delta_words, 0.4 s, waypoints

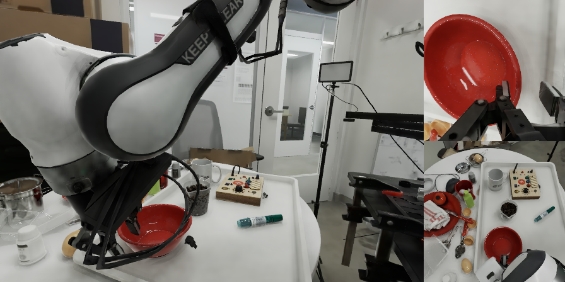R -156 263 345, 15 92 35, -37 38 -85, 36. Camera 336, 0 19 98, 100 -2 0

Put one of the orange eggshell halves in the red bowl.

R right 4 up 19 near 50 tipnear 11 ccw 15 close 1
